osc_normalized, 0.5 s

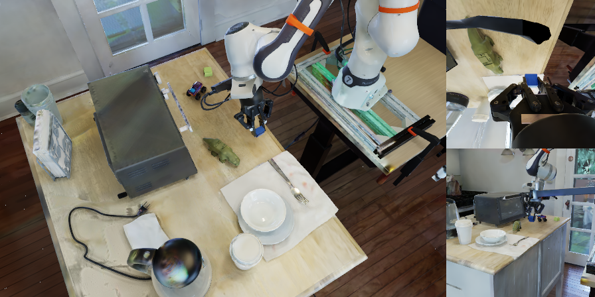R 448 -5 100, -2 41 -91, -100 1 2, 32. Camera 898 475 1015, -29 -45 -85, -84 54 1

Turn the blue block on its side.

[-0.060, -0.015, -0.261, 0.233, 0.003, -0.023, 1.00]
